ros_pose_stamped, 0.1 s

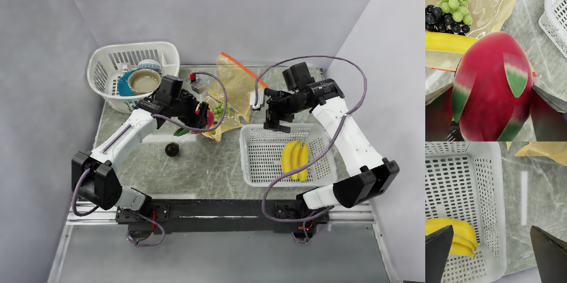R 285 -180 238, 28 41 -87, 96 -6 28, 85. L 308 89 198, 43 -62 -66, -68 -70 22, 76. Camera -173 44 923, 47 -1 -88, 0 -100 1
right_pose: {position: {x: 0.2847, y: -0.1795, z: 0.2380}, orientation: {x: -0.683, y: -0.684, z: -0.251, w: 0.049}}
right_gripper: {position: 0.0847}
left_pose: {position: {x: 0.3077, y: 0.0887, z: 0.1980}, orientation: {x: 0.860, y: -0.299, z: 0.333, w: 0.246}}
left_gripper: {position: 0.0764}

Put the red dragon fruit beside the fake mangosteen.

right_pose: {position: {x: 0.2855, y: -0.1773, z: 0.2371}, orientation: {x: -0.683, y: -0.684, z: -0.251, w: 0.048}}
right_gripper: {position: 0.0849}
left_pose: {position: {x: 0.2921, y: 0.1304, z: 0.2076}, orientation: {x: 0.878, y: -0.179, z: 0.369, w: 0.248}}
left_gripper: {position: 0.0358}
